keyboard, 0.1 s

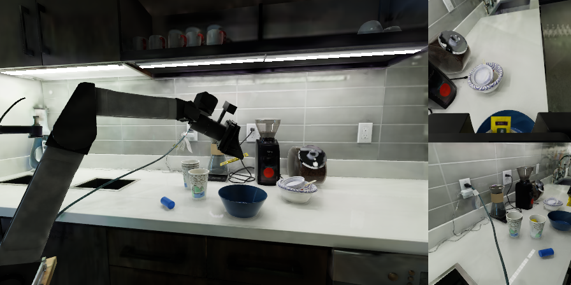R 86 107 587, 89 42 16, 7 22 -97, 22. Camera 315, 0 11 99, 100 1 0

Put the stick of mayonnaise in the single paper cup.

> a7 r5 w5 q3 l2 x4
